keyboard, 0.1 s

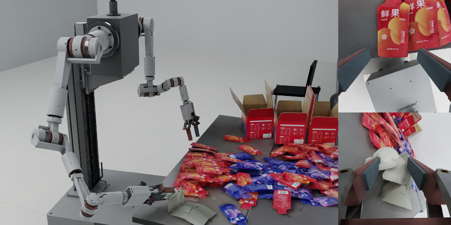R -4 808 1289, 81 26 53, 49 -80 -35, 48. L 135 826 1861, 23 93 -28, -50 -13 -86, 77. Base. Camera 868, 0 34 94, 100 0 0

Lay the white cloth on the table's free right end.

R> x4
